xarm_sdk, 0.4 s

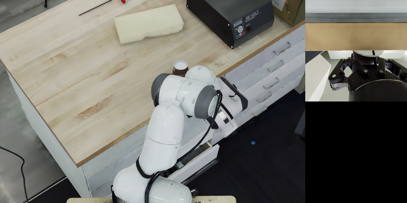R 617 -119 244, 79 59 14, -60 80 2, 76. Camera -568 3 1777, 56 0 -83, -1 -100 0
arm.set_servo_cartesian([617.1, -119.5, 243.7, 6.4, 82.1, 43.2])
arm.set_gripper_position(738)

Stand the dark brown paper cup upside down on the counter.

arm.set_gripper_position(850)
